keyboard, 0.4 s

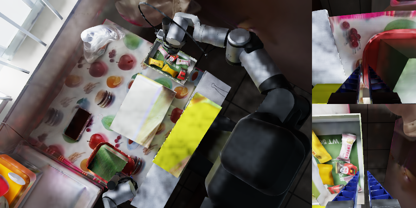R 108 1266 378, 0 100 0, 48 0 87, 23. L -142 1255 -282, 0 100 0, -85 0 53, 19. Camera 1302, 0 100 7, 100 0 0

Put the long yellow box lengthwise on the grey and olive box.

R> d1 r16 L> d1 r10
